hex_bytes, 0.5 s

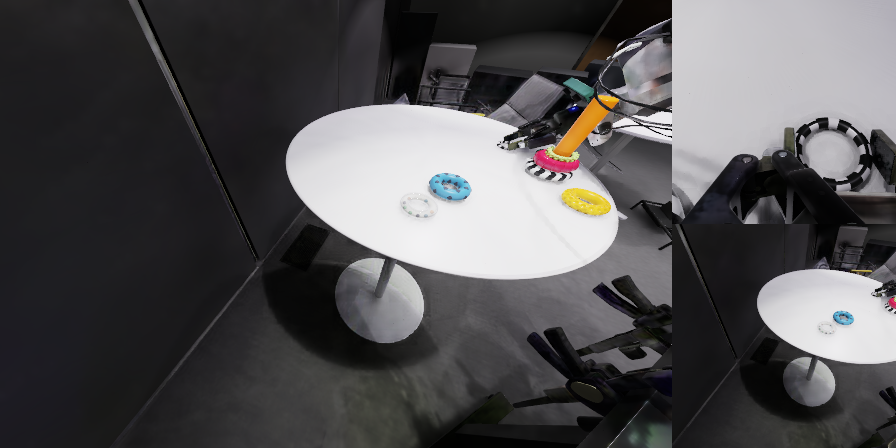R 578 312 674, -78 58 24, 31 1 95, 58. Camera 328, 1 73 69, 100 -1 0

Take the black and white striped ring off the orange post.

7FB7FD8007FF806800749
